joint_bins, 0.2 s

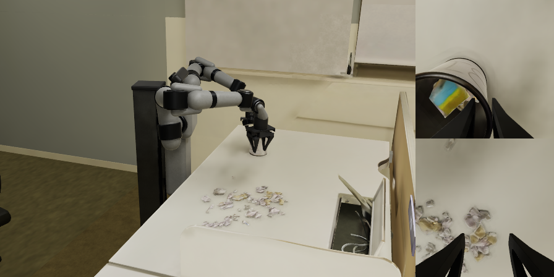R joints -101 69 -80 -120 11 7 -83, 391 -154 153, -1 0 -100, 83 56 -1, 44. L joints -70 91 -61 -146 22 43 -64, 347 177 86, 1 -21 -98, -100 -3 0, 17. Torso joints 517. Base. Camera 394 -1880 823, -12 93 -34, 99 12 0

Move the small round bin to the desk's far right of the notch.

128 128 128 128 128 128 128 124 128 128 127 128 128 128 128 28 128 128 128 128
